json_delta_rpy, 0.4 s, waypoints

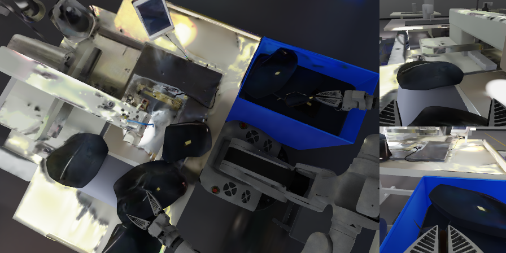R 157 -447 76, 88 14 -44, 16 -99 0, 9. L 762 416 211, 90 -23 -37, -24 -97 0, 119. Camera 617 174 1462, 7 -14 -99, -91 -42 0

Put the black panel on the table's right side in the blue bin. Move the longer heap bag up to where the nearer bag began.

{"right": {"position": {"x": -10.0, "y": -117.0, "z": -110.0}, "rotation": {"roll": -0.2, "pitch": 0.3, "yaw": -8.2}, "grip": 0.00}, "left": {"position": {"x": -0.5, "y": 0.1, "z": -0.3}, "rotation": {"roll": -0.1, "pitch": 0.1, "yaw": 0.0}, "grip": 1.00}}
